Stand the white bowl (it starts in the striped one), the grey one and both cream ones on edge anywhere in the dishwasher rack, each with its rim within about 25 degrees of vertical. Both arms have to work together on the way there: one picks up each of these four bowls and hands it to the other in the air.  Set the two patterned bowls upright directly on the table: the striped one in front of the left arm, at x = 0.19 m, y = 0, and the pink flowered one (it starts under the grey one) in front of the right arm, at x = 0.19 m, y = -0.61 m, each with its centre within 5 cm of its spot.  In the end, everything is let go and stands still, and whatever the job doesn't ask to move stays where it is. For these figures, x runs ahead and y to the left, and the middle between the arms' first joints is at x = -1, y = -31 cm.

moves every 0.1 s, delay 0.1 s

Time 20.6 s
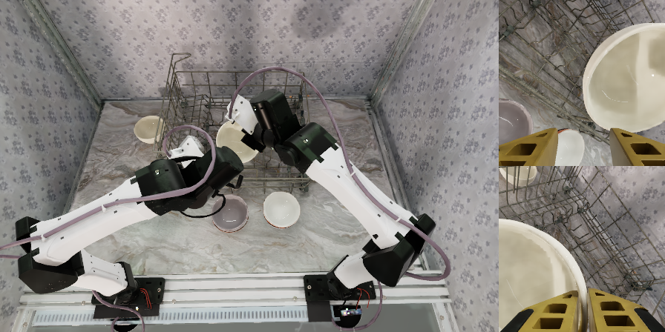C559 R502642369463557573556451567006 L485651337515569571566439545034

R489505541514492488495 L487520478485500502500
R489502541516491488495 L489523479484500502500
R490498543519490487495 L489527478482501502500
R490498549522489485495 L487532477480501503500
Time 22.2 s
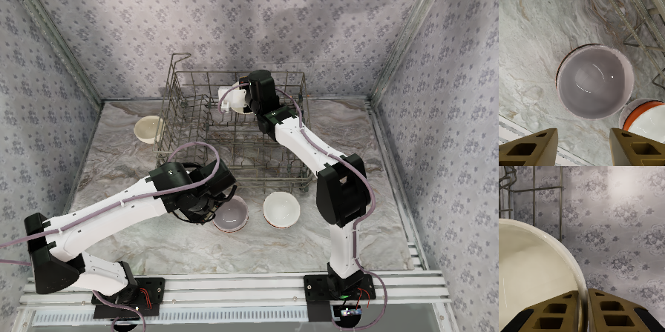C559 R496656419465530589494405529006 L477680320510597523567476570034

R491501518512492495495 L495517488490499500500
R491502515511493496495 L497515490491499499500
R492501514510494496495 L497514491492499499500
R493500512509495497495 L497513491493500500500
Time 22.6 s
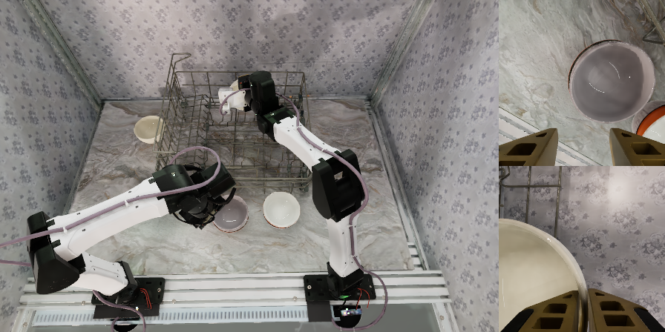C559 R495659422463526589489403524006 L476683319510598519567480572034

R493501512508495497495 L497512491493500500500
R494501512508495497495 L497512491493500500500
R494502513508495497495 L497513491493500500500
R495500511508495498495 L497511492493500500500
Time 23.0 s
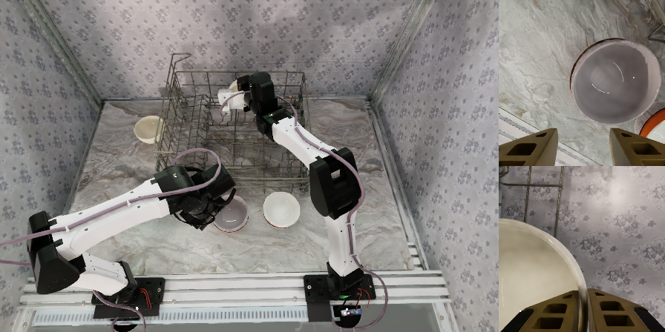C559 R494661424462525589487403522005 L476685319510598518567480572034

R495497509507496499495 L496509492493499500500
R495495507507496499495 L497507493494500500500
R495494506506496499495 L496507492494500501500
R495495506506496499495 L496507492494500501500
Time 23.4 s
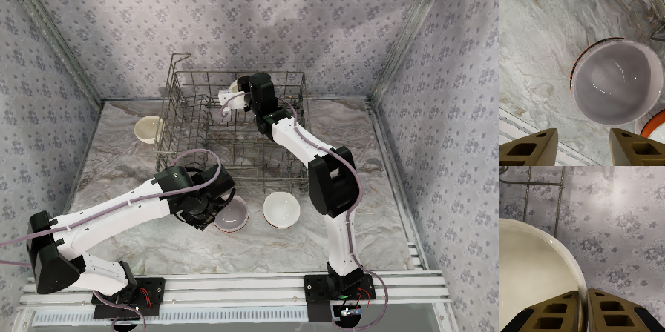C559 R494661425462524589486403520005 L476686319511598517566480572034

R495496505506496499495 L496507492494500501500
R496497505505497500495 L496507493495500501500
R497498503503498500495 L497505495496500501500
R499498502 L498503496
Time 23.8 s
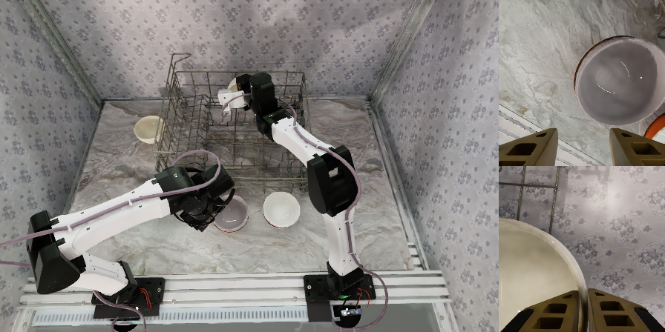C559 R493661426459521589485402516005 L476687318511598514566483573034

R499498500 L498501498
R500498500 L498501498
L498501499
L498501499
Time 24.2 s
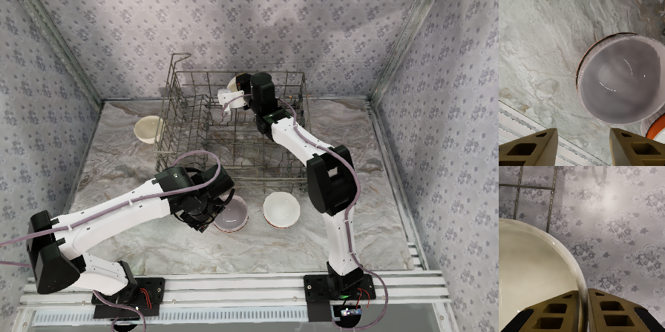C559 R493660426459520589485402515005 L476687318511599513566483573034

L498501499
L498501499
L498501499
hold
hold
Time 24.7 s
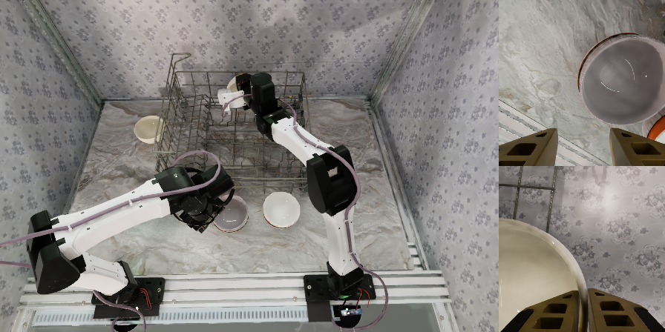C559 R493660426459520589485402515005 L476687317510599512566484573034

hold
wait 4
R501514499 L502509500501500498500
R501527499 L503519500502500497500
R501540497 L505527501503500494500
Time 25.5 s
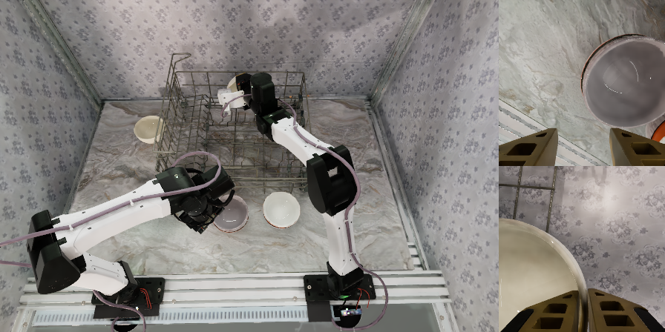C559 R493660426459518589486402513005 L474691316507599510567487574034

R500553495499500500495 L511524504506500490500
R500546496 L515510507507500488500
R500542497 L519504509508500486500
R500532498499500501495 L520502511508500486500
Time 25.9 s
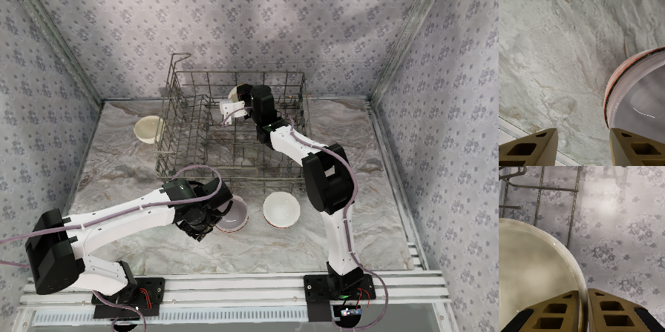C559 R493672426459520589485402515005 L473700316508599511566486573034

R499530497 L518506509507500487500
R499529497 L516501508506500489500
R499530498496500500495 L517498508506500490500
R500529499494500500495 L516497509506500491500
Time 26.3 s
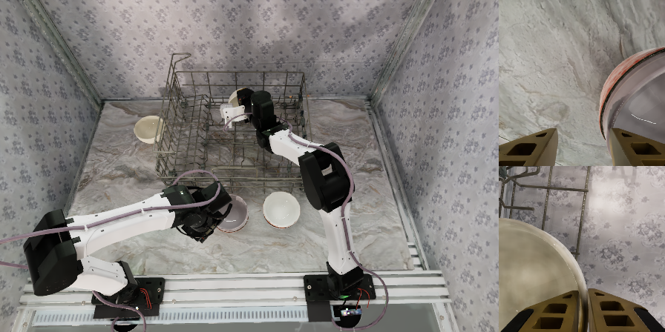C559 R493676426459519589485402514005 L474705316512598513566482573034

R500527499494500501495 L514499508505500492500
R500526499494500501495 L512500507504499493500
R500524500493500501495 L512501506504500494500
R501523500493500501495 L512501506504500494500
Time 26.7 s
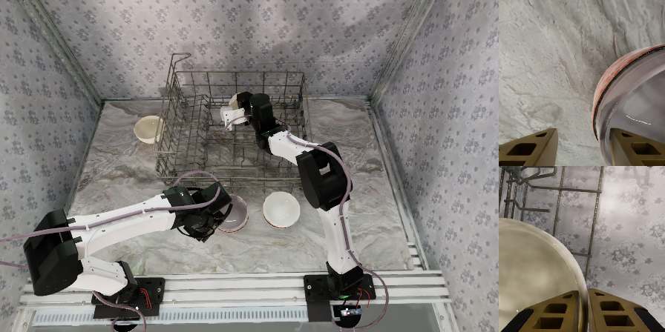C559 R493681427459522589485403517005 L476706317515598515565479573034

R501522501493500501495 L511503506503500495500
R501520501493499501495 L510503506503499495500
R500517500494499501495 L510502505503500495500
R499515499494499501495 L509500504503500496500
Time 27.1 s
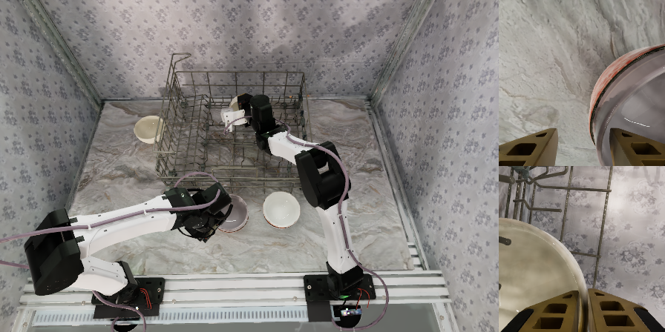C559 R494683427459523588485403518005 L476707317515598515565478573034

R499514498494499501495 L509498504503500496500
R499513498494499501495 L509498505502500496500
R499514498494499501495 L509498505502499496500
R499514498494500500495 L508498504502499496500
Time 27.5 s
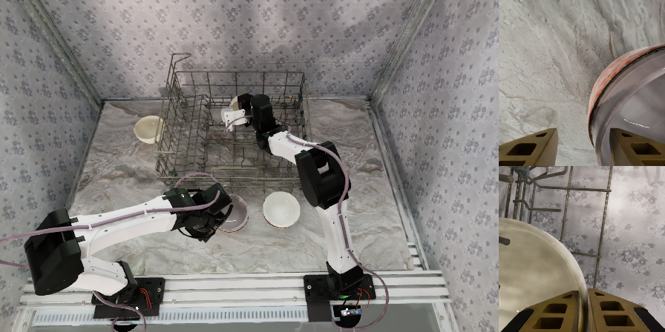C559 R493683427459523588486403519005 L477707318517597516565477572034

R500513498495500500495 L506498502502500497500
R500510498497500500495 L503499502
R500506499
R499505498
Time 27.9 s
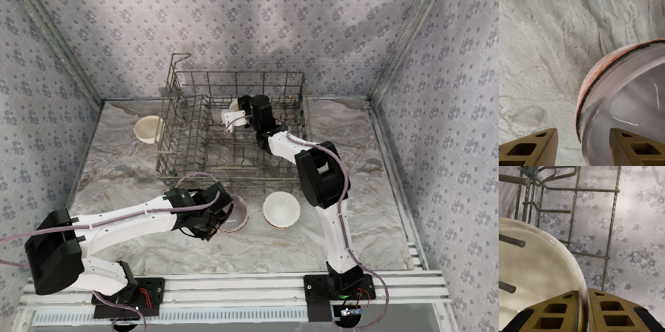C559 R493685427459526587486403522005 L478707319519597518564474572034

R499505498
R499505498
R499504498
R499505498
R499504498
R500504499
R501504499
R501504499
R500504499
R500504499499500500514 L500499499500500500466
R500504499499500500509 L500499499500500500466
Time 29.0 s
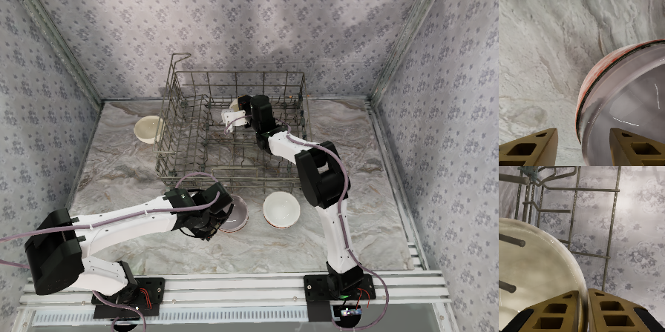C559 R494685427459526587486403522007 L478707319519597518564474572014

R500504499499500500506 L499499500500500500487
R501504499 L500498500
R501504499 L501498500
R501504499 L501498500
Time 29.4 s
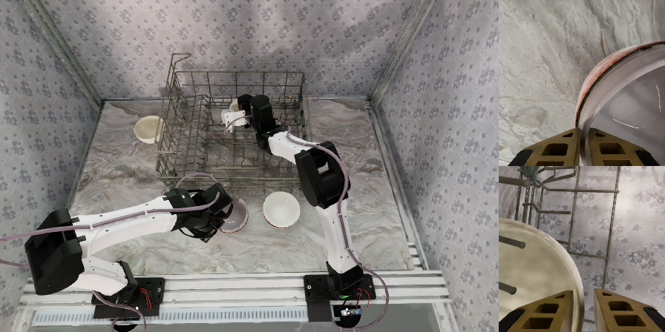C559 R493686427458526587487403522014 L478708319519597517564475572004

R501503500 L501497501
R501502500 L501497501
R501502500 L501497501
R506497487 L501497501
R513492474 L502497501
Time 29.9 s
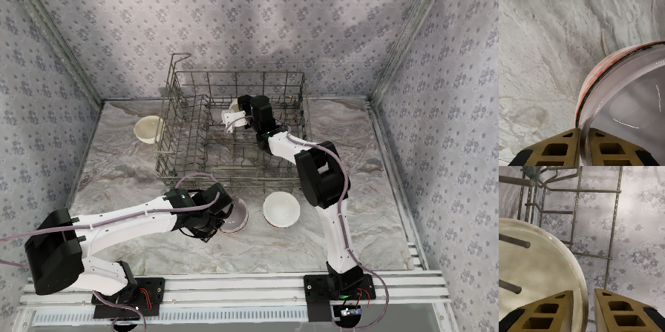C559 R494687427458526587487404523014 L478708319519597517564475572004

R516481464497502502500 L501489501
R516475459493503504500 L501481501
R515469460491505506500 L502472501
R509467471494505506500 L503475502
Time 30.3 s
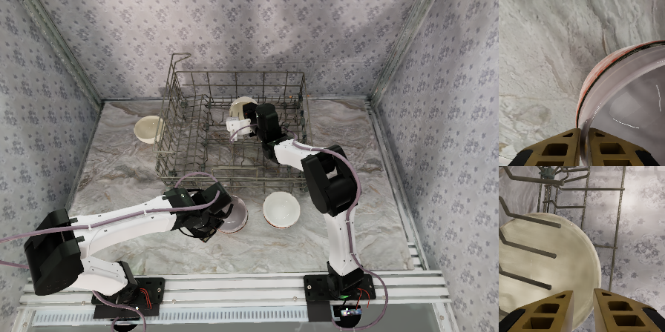C559 R499686416459530586489405528013 L478705318518597517564476573004

R507456463492506509500 L498463499503500499498
R509453454489509512500 L492452496506500499498
R512452443484511514500 L488445494514500500498
R512446441483512516500 L484446494522499501497
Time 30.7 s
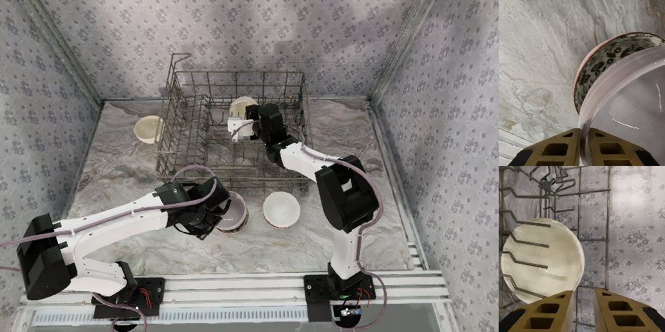C559 R500674404459533585502407537013 L477693316521596520565472571004

R513451443481513517500 L479454495527498503498
R516461443478514516500 L476459499529495504498
R517467444476514515500 L476458506531494504498
R517463444477514515500 L477455511533493503498
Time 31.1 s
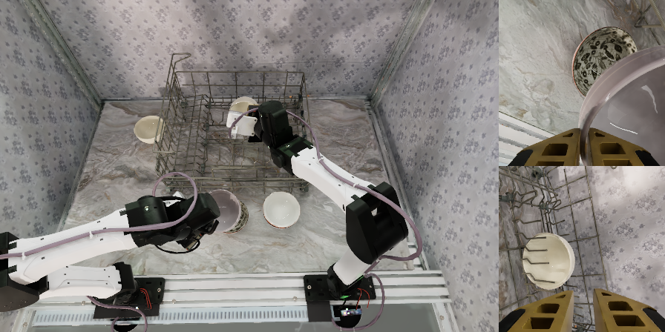C559 R502660388461541582522417552013 L472680310522589540568457560004

R517453442479515516500 L484450525534492503498
R518449439480515516500 L493442536535492501498
R519454442482514514500 L504446548532492500498
R521462446483512512500 L510455552528493501498
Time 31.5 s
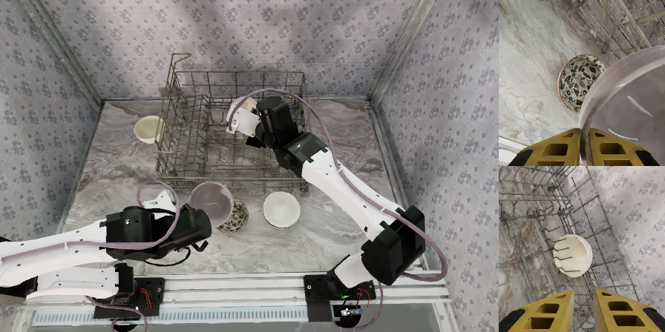C559 R502646373460549578541433562013 L469668314519577561567444549004

R522469450484512509500 L517464554525495502498
R520478462488509505500 L517471545521496501498
R519475461490508505500 L523471544517498499498
R521471459491508505500 L526470546515498498498
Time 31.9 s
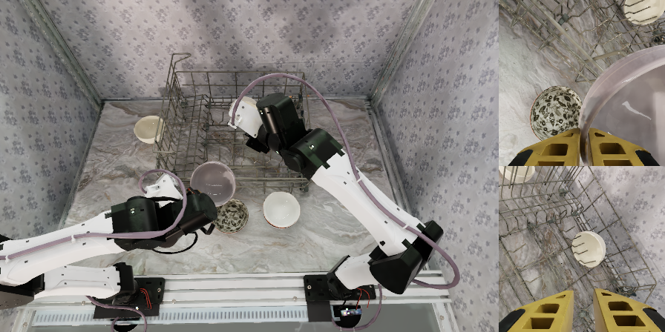C559 R504640363461556573551447567013 L472664324515570570569442544004

R520464455492508506500 L530470551513497498498
R520465461495507505500 L527475543512498497498
R522476472497506502500 L526476536509500497498
R521488482498505499500 L524477531507500497498
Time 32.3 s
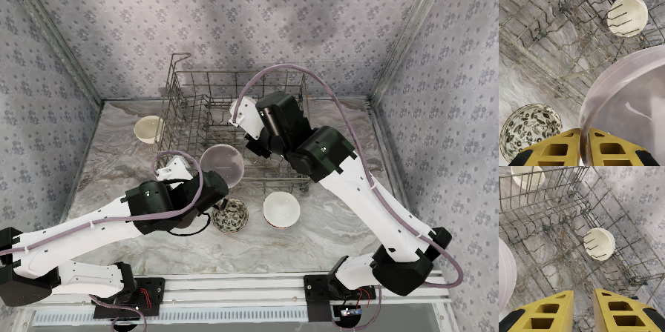C559 R504632354460558571557455569013 L477661334512567573569441542004

R518492487499504498500 L524477530506500496498
R516489489501503499500 L522481527505500496498
R515487489502502499500 L519485524505500497498
R514486490502502499500 L518485522505499497498
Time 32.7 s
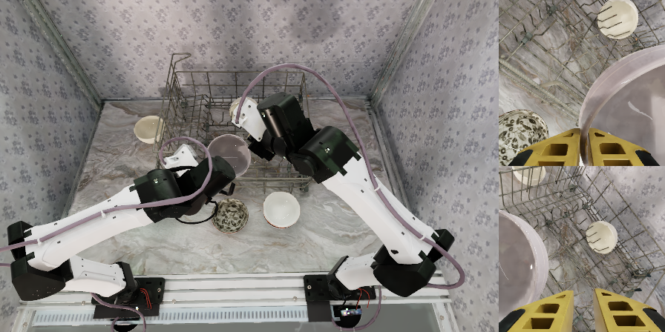C559 R506634353462561570558456569013 L481658340513567573569441543004

R512486491 L517485520505499497498
R509489493 L515485520505499497498
R505495496 L513487519505499497498
L512488519505499498498
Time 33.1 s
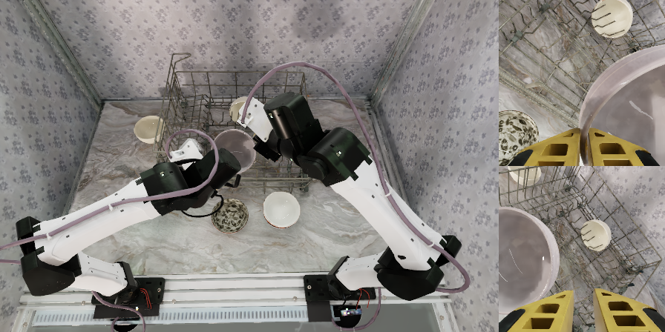C559 R509629351463559572559455567013 L484657342514567573568440543004

R498503501 L511489517505499498498
R497502502 L510489515505499498498
R497502502 L508490514505499498498
R498502502 L507489513505499498498
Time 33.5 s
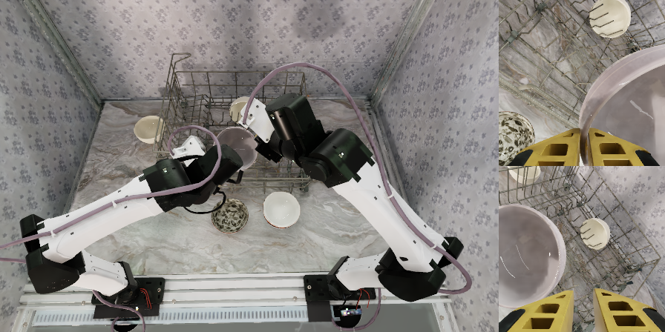C559 R510630351463559572559455567013 L485656343514568572568440543004

R498502502 L507490513505499498498
R498502502 L507490513505499498498
R498502502 L506491512505498498498
R498502502 L505492509505498498498
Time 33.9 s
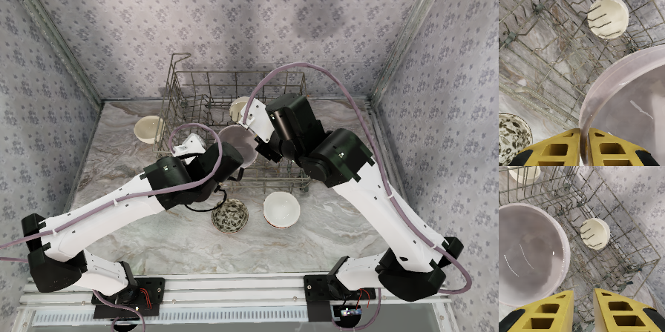C559 R510630351463559572559455567013 L485656345514567573568440542004

R498502502 L504492507504499498498
R498502502 L501494505504498499498
R498501502 L499495504503498499498
R498501501 L499498502
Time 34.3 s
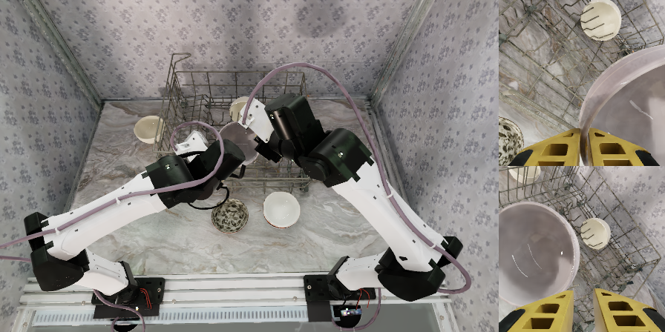C559 R509630351464559572559455567013 L487654347515565575567438541004

hold
hold
hold
hold
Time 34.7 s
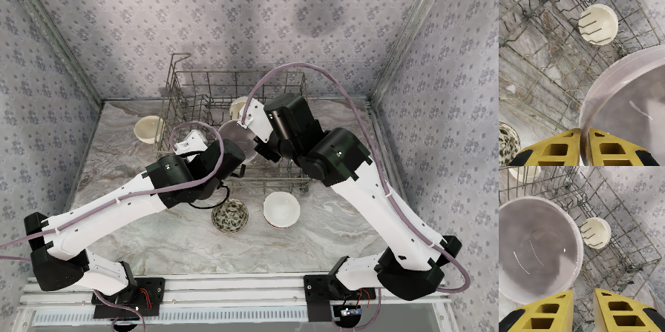C559 R509630351464560572559455567013 L486654347514564576566437541004

hold
L500502499
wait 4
R493506509502500500520
R487512516502501499520
R484518521502501498510
